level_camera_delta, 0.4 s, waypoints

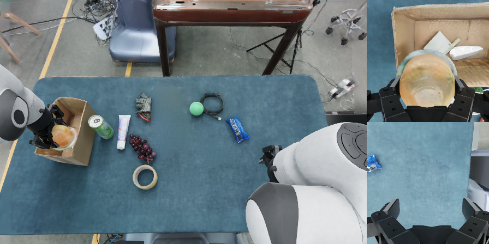R 224 562 69, 0 100 1, 0 1 -100, 85. L -419 654 225, 0 100 -9, 10 9 99, 62. Camera 870, 1 92 39, 100 -1 0

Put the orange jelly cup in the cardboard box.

L460500517500498501460
